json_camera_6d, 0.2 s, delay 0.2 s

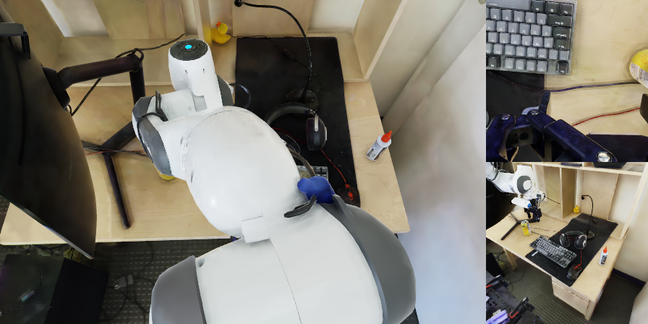R -106 -47 866, -3 45 89, -100 1 -3, 89. Camera 936, 0 -45 -89
{"arm": {"position": [-0.106, -0.047, 0.866], "rotation": [0.026, 0.892, -0.452, -0.999, 0.012, -0.035], "gripper": 0.089}}

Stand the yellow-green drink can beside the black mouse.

{"arm": {"position": [-0.164, -0.056, 0.876], "rotation": [0.003, 0.894, -0.448, -1.000, 0.003, -0.001], "gripper": 0.089}}
